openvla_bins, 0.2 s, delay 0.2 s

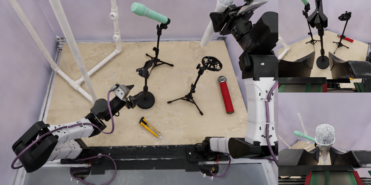R 272 -274 650, -33 -86 39, 94 -27 19, 34. L -14 -11 873, 70 -66 26, 71 62 -33, 50. Camera 964, 0 -48 -88

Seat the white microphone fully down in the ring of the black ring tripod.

152 126 141 113 125 136 0 128 128 128 127 128 128 141
